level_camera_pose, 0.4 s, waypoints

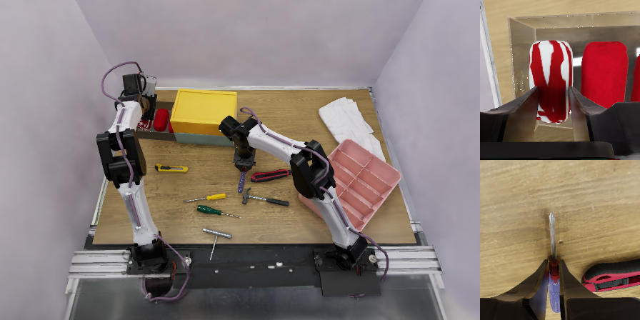R 17 946 507, 4 98 20, 99 -1 -16, 12. L -380 887 726, -10 75 65, 98 20 -8, 33. Camera 961, 0 87 50, 100 0 0
R504736377504598520599499484012 L405722431490575565598520492033

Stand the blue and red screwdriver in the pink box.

R507723377497595530600504496000 L406710423490576564598520492030
